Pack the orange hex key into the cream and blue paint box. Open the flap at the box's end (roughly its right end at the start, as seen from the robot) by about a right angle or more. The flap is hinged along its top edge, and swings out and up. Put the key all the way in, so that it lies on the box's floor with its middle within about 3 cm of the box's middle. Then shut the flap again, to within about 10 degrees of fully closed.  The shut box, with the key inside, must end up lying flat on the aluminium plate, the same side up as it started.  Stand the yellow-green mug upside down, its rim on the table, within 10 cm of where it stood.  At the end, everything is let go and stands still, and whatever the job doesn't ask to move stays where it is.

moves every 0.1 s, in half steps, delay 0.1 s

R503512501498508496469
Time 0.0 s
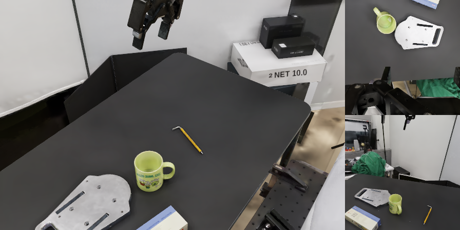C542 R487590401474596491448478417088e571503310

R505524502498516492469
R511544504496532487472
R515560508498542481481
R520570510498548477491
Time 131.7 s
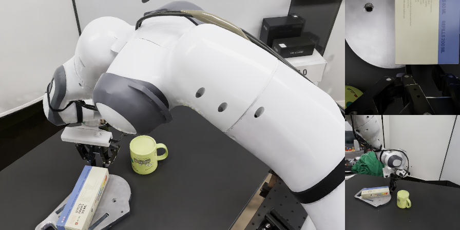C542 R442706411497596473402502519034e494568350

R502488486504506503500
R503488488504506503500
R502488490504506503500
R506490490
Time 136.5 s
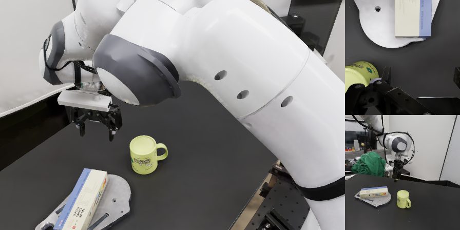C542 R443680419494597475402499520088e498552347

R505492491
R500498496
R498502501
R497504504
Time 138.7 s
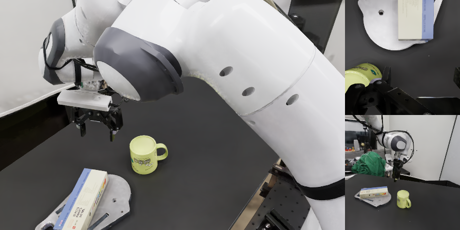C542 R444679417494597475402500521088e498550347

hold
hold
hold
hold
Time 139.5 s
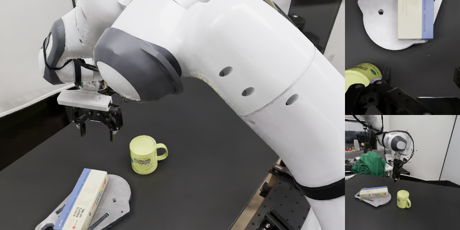C542 R444679418494597475402500521088e498550347

hold
hold
hold
hold
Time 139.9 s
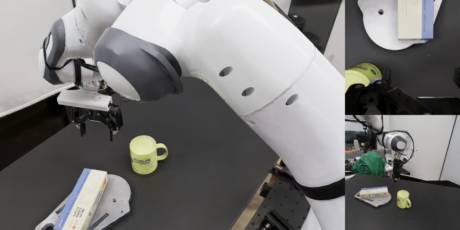C542 R444679418494597475402500521088e498550347

done
